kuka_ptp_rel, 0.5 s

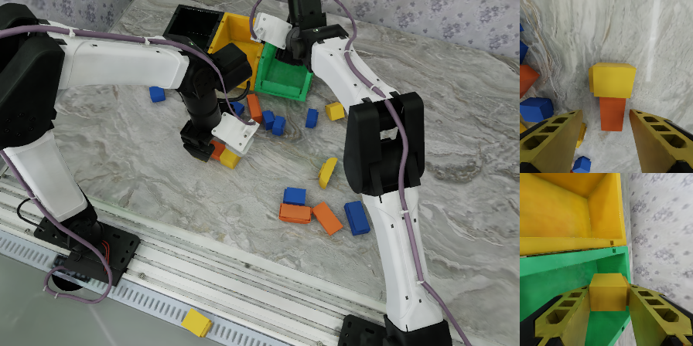R joints 35 150 133 -23 3 -63, 567 76 80, 65 38 -65, 73 -6 69, 42. L joints -31 102 63 -49 0 67, 273 149 35, 4 -3 -100, -99 11 -4, 58. Camera -73 -84 704, 41 15 -90, 34 -94 0

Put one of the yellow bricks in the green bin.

R: PTP_REL {A1 0.10, A2 0.11, A3 0.34, A4 -0.39, A5 0.23, A6 0.33}
R: GRIP(30.9)
L: PTP_REL {A1 -0.06, A2 0.22, A3 0.12, A4 0.05, A5 0.11, A6 -0.06}
L: GRIP(59.5)
